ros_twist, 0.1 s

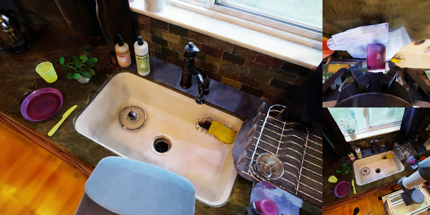R -270 -374 68, 7 -70 -71, 99 10 -1, 85. Camera -18 -148 805, 27 -47 -84, -88 -48 -1

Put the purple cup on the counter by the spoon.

twist: {linear: {x: -0.004, y: 0.004, z: 0.011}, angular: {x: 0.00, y: 0.00, z: 0.00}}
gripper: {position: 0.085}
